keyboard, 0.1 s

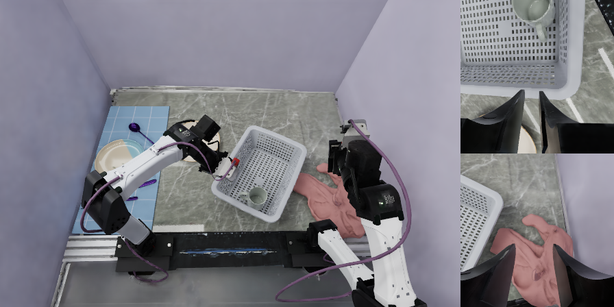R 352 653 377, 21 47 86, 96 -25 -11, 45. L -9 779 381, 63 76 -16, -49 23 -84, 18. Camera 970, 2 86 50, 100 -2 0

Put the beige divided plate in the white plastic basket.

L> a12 f1 w7 i2 q1 l1
